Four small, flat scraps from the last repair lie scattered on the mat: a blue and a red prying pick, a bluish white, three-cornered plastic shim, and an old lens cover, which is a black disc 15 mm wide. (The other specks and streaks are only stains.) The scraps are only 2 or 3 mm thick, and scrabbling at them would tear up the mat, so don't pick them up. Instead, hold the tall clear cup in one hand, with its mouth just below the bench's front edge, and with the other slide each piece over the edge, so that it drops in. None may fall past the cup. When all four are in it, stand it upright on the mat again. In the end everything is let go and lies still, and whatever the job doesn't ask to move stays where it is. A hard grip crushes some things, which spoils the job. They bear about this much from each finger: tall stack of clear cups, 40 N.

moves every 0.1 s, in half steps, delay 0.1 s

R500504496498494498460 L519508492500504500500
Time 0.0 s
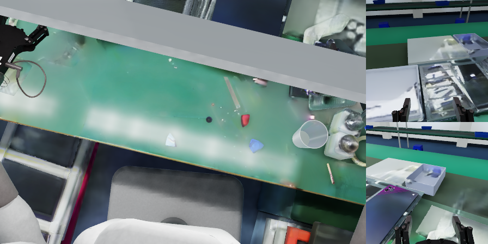C581 R584710323483526595598500518070e582728189 L422710340537525590593499462071e418738215

R499508492494486499460 L538514484500510500500
R503512488492482497466 L558522477498514500500
R505512487490480497486 L566524474498516500500
R505512487490482497495 L562522475500516500500
R507512487491482495500 L559524473500516500500
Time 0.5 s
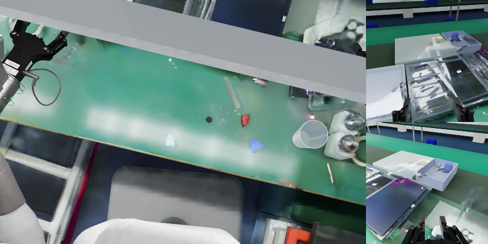C581 R583713320468532589594501533024e590723188 L435715335546525585588499452071e419737209

R503512488491478495500 L565526472498516500500
R505514487489478495500 L569526472498516500500e490492469
R505508493494488497500 L542514481498510500500e486492480
R505508491496488496500 L540518481498510502500
R498510486494482497500 L556520478500514502500
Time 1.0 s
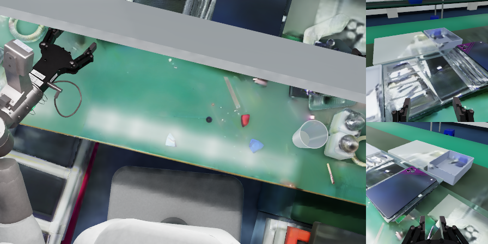C581 R583715317455539580587500549024e599715189 L448719330555526579582499443071e419736203

R502514486489480495500 L569526470498518500500
R503514488491478493500 L569526470498518500500
R503514488491478493500 L567526470500516500500
R502514486491478493500 L569526470500516500500
R501506494495486494500 L540518481498510500500e485494492
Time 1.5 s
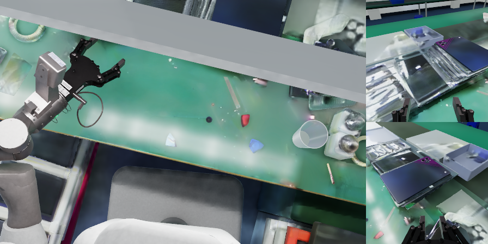C581 R583718313443548567576500565024e606707192 L465725323566527570573500432071e419735199

R501508494495488494500 L540518483498510500500e481494496
R499510488493480495500 L554524478498514502500
R500512486491478493500e536442516 L567528470498518500500
R503508494495488494500e527450507 L540518481498510500500
R503512490495486493500 L540520481498510500500
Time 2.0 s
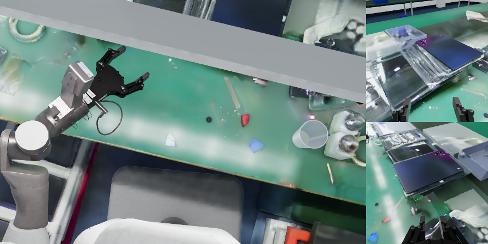C581 R582720311437552557567500574024e612698195 L476729318572527564566500425071e417735198

R500516486493480493500 L556522476500514500500
R501514488493478493500 L567526470498518500500
R503512488493478491500e527428523 L567528470498518500500
R502512486493478491500e527414525 L567524472500516502500
R506516485493478489500 L567526472500516502500
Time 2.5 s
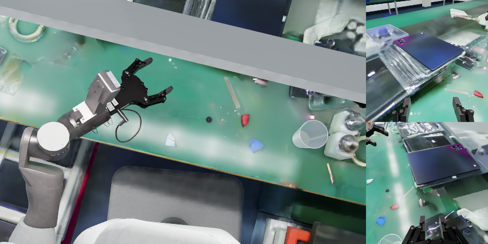C581 R582723308431559542552500585024e618687200 L490734312580528554556500417071e417735199

R505510491495488493500 L542514483500510500500
R504502496499488492500e504486516 L540516483498510500500
R501508490499482490500e501506522 L554520478500514500500
R501510488497478490500 L567522472500518500500
R499504492499478492500 L569524472498518500500
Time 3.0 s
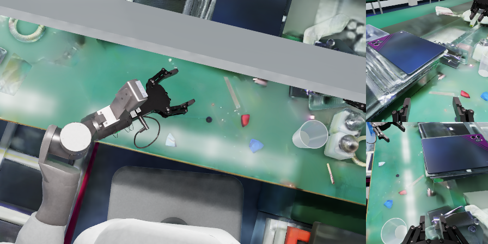C581 R583727304431567527537501593024e620679205 L503739307585529544546500411071e418736202

R497504494499478492500 L569522472500516500500
R503506490497478490500 L569522470500516500500
R506498495499486492500 L542512481500510500500e498504518
R509498495501484492500e504456520 L540512483500512500500e499504522
R507500493501480490500 L552522478500514502500
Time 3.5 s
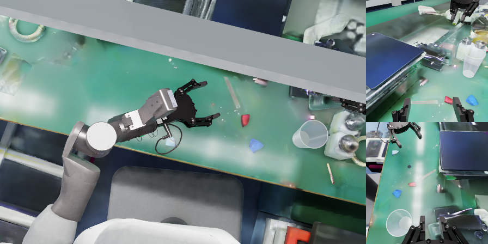C581 R582730301431571514521501598024e620673212 L518744300590529532534500406071e420737207

R507502489501476488500 L567526472500516500500
R506498495501482490500e499450526 L542512483500510500500
R509498493501480488500e497448528 L540514483500510500500
R509500493503478488500 L556520478500514500500e508504533
R505502491503478488500 L569524470498518500500e511504541
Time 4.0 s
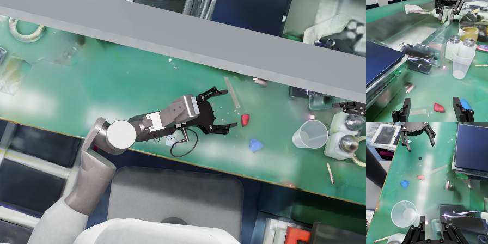C581 R582732298435576503505501600024e620664218 L530749296593529524525500403071e423738212

R503506490501478488500 L565524472500518502500
R501508488501476490500 L565522472500518502500
R503510488501476490500 L567522470500518500500
R503506492499488492500 L542512483500510500500
R501506492501488492500 L538514484500508500500e506500532
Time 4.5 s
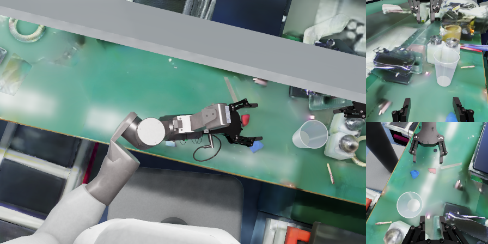C581 R582734295443582492486500599024e618655224 L545754289595530510510500401071e428739221

R501508490501484494500 L544516481500510500500e505498540
R499508490501484494500 L544522479500514502500
R501506492501488494500 L536516484500510502500
R498502496500492496500 L523506491
R500502496500494498500 L519504492502504500500
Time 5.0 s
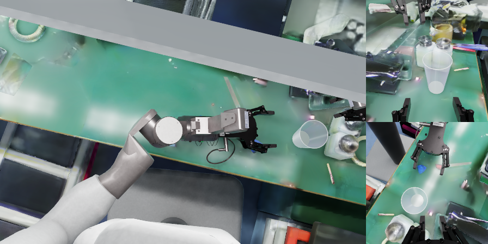C581 R583736293449585486474500597024e617653226 L555758285595531502502499400071e431739228

R500504496502494498500 L519506492502506500500e497496528
R502504496500494496500 L519506492e493496531
R500502496500494498500 L511510495502504502500
R500502496 L511508495
R502504496500496498500 L511506495500504500500
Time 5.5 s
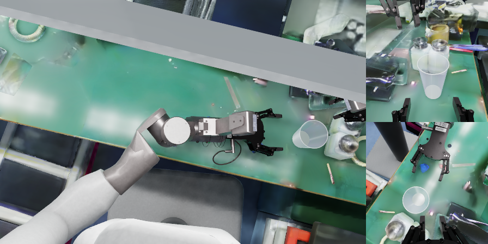C581 R582736293451586485470500595024e617652227 L559759283595530499499500400071e431738232

R502504496500494498500 L513504494e499496522
R500504496500494498500 L513504494500504500500e497494525
R502504496 L506508495
L500504500
hold
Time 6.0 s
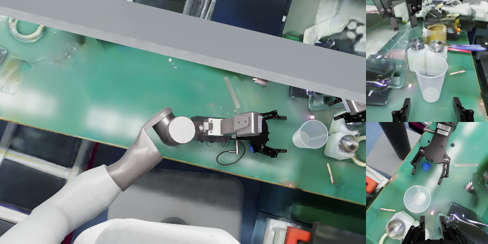C581 R583737292452586484467500595024e617652228 L561760282595530497497500400071e432738235

hold
L510506497
L520510498
L538512496
L546514497
L530508497e513494525
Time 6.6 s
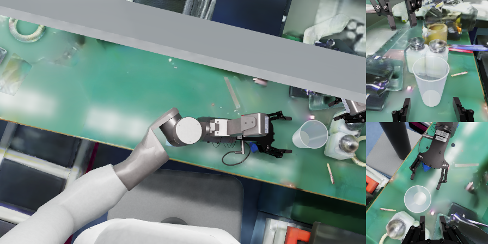C581 R583737292453586483467500594024e617652228 L566762282595530497497500400071e435737236

L526506497e507492529
L526512499
L530512497
L526506499
L520506500e510492521
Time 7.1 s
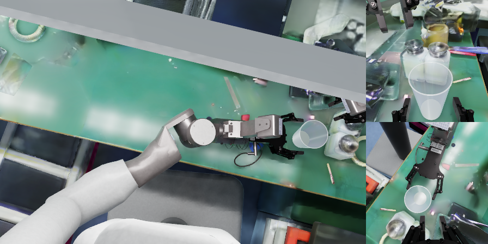C581 R583737292453586483467500594024e617652228 L573764282595530497497500400071e440736240

L518504498e505492526
L514506498
L512506501
L514502500
L514502498
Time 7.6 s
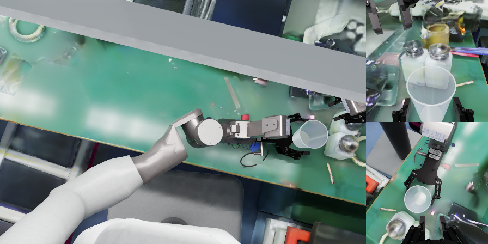C581 R583737292453586483467500594024e617652228 L577765282595530497497500400071e442735244

L508502499e500494518
L504500500e496494517
hold
hold
hold
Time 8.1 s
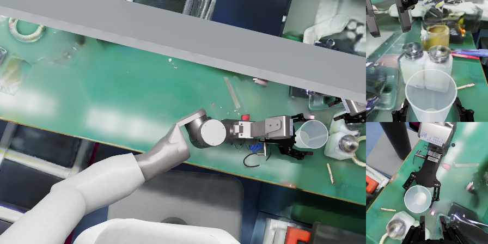C581 R583737292453586483467500594024e617652228 L578765281595530497497500400071e443734246

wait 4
L500500500500500500473
L500500500500500500473
L500500500500500500483
L500500500500500500488
L500500500500500500488
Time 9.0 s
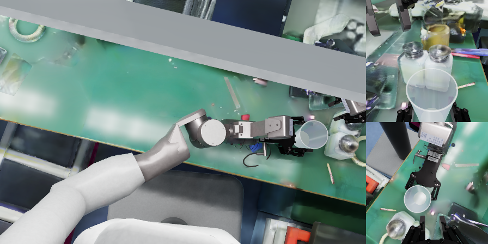C581 R583737292453586483467500594024e616652228 L578766281595530497497500400056e442734246

L500500500500500500488
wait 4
L498484496
L495468493
R492508499502494496500 L479464472
R484516498503488492500 L462474452
R484510498504490496500e504520500 L471490461e456506489
R481514496503486494500e504526500 L471494457e456504489
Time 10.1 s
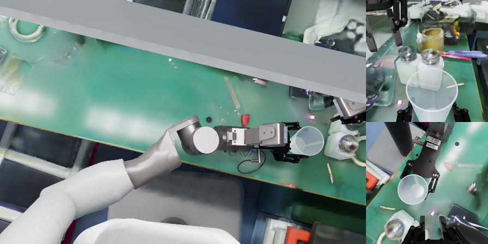C581 R581739291457588482462500593024e616652229 L573760276595531497497500400056e435735243

R473524497505482493500 L460496450500500500490
R471522495503482494500 L462500446
R471522495505480491500 L462500446
R467526496507476489500 L457498444
R469524493505478491500e496510515 L462500448498498500490
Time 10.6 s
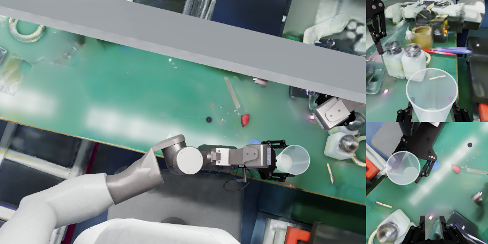C581 R575745290469593479446500584024e616655232 L563760264595530498497500400056e423736236

R469524495507480491500e497512512 L462498446
R465528496509478491500 L457496440
R467524494507478493500 L460500446
R469524493507478493500 L460512450
R467528496509476491500 L456522453
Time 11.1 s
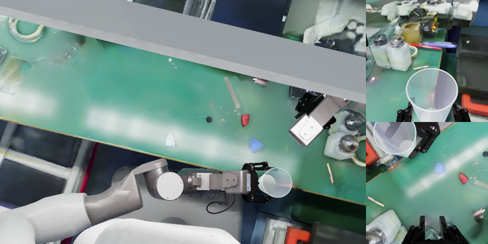C581 R568752289481596481430500572024e614656236 L553761252595530499499500400056e412735229

R469524493507480493500 L463524458
R469524493507480493500e496512515 L471538471
R469528493511478493500e494514517 L474554481
R467526494509480495500 L474560485
R469526491507478495500 L479562490
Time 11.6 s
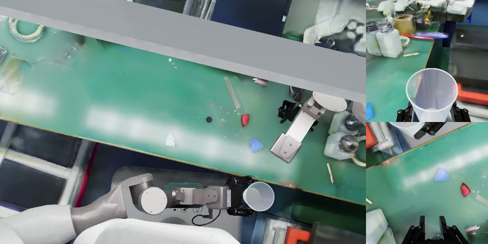C581 R561759288491599487418500557024e612657241 L545771245595530498498500400056e405734224

R467530494509476495500 L483568496
R469526491509480495500 L486564498e508504485
R469526489509478495500e494520515 L492562499e516508484
R467528492511476495500e492524517 L494558505
R469526491508480497500 L493554507
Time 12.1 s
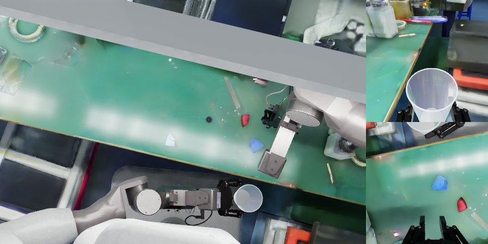C581 R554766286499600495408501539024e610659245 L541787245595530498498500400056e407734222

R471522493508482499500 L496540504
R475520497508486499500 L498532504
R479520492506488497500 L500528504
R485516496504490498500 L500520502
R489514495502494500500e500520500 L502508500
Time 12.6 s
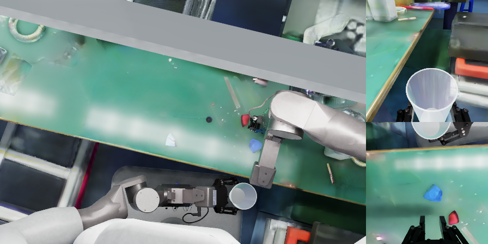C581 R549771285501600501404501527024e608662249 L540796246595531498498500400056e409735222

R494514499e504522496
R494514499500498502500 L504496500
R496512502 L504496500
R496512502502498500500 L504496500
R496512502 L504496500
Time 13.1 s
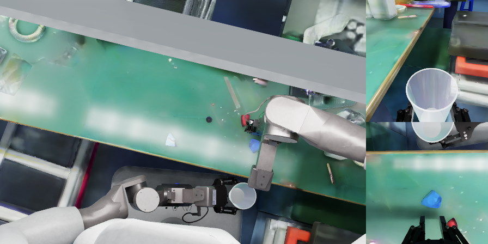C581 R548774285501600502403500525024e607665249 L540796246595531498498500400056e410736222

R496508500502498500500
R498504500
hold
hold
hold
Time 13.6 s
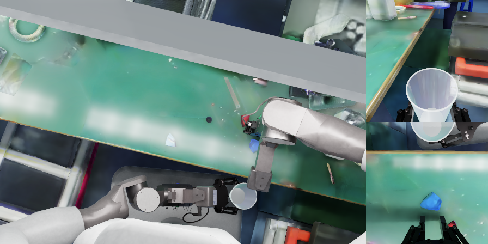C581 R548775285501600503403501524024e607666250 L540796246595531498498500400056e410736222

hold
R500506500500500502492
R502512500500500500492
R506510499500500500495
R502506500
R502504500
R500504500
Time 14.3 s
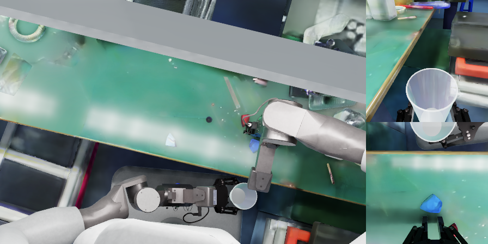C581 R548777285501600504403500523016e607667250 L540795246595531498498500400056e410736222

R500504502
Re502512498
Re502512496
hold
hold
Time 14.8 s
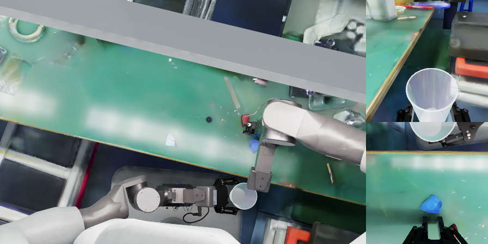C581 R548777285501600504403500523016e607668250 L540795246595531498498500400056e410736222

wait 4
R501502494 L503500512
R501500490 L507500525
R498500480 L510502535
R497500476 L510504537
R495500476 L505504524
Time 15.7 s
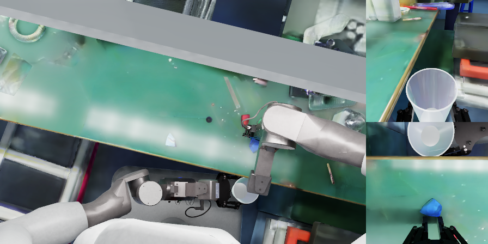C581 R547777282500600504403500523016e608668249 L543795251595530498498499400056e412736225

R495500476 L499504510
R495500474 L498504500
R495502474
R495502474
R497500474
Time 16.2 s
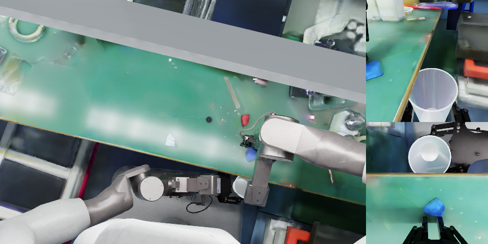C581 R546777276500600504403499523016e609669247 L543795252595530498498500400056e413736226

R497500474
R495500476
R495500476
R495502474
R495502472
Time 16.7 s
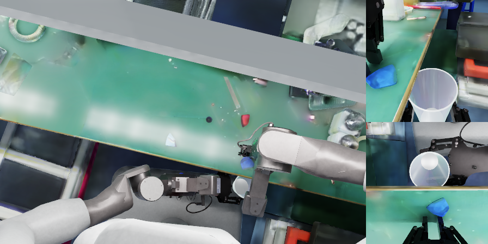C581 R544777271500600504403499523016e610670246 L543796252595531498498500400056e413736226

R495502470
R497500472e505514489
R497500474e505514489
R493500475
R493500475
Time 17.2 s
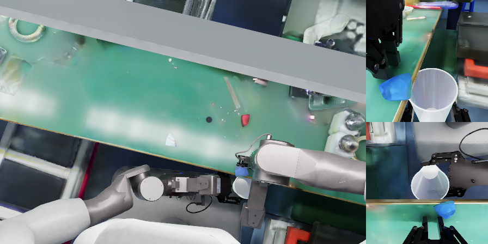C581 R543777265501600504403500523016e611671244 L543796252595531498498500400056e413736226

R495502474
R497502474
R497500474
R497500474
R498500482
